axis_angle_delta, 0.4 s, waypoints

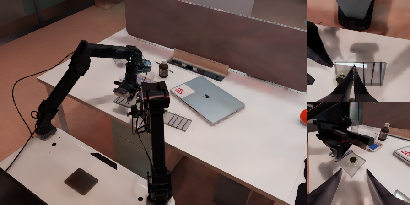R 358 29 48, 63 72 -28, 75 -66 0, 58. L 353 104 43, -25 -3 -97, -13 99 0, 2. Camera -508 -617 940, 65 43 -63, 56 -83 0

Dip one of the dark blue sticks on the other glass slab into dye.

right position: 0.0 0.0 0.0; rotation: -0.50 0.62 0.60 0.1; gripper: 5.8
left position: -0.1 0.1 0.7; rotation: -0.74 -0.48 0.47 0.2; gripper: 0.0
